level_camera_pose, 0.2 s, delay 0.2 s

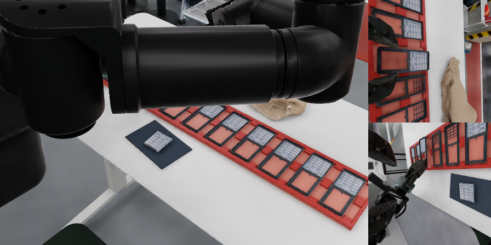R -55 554 837, -71 60 36, -56 -17 -81, 72. L -142 724 993, 48 72 51, 72 1 -69, 54. Camera 763, 0 67 74, 100 0 0
R486638459429560536444483419072 L464681498548572551572501431054

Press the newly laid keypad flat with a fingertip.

R486637460427558537446483418072 L463683499547570554576499435040
